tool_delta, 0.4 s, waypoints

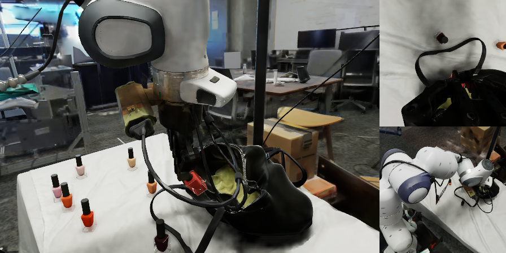R -25 244 467, -4 98 21, -30 -22 93, 17. Camera 421, -1 31 95, 100 4 0

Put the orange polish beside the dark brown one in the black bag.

R470594500492472481483
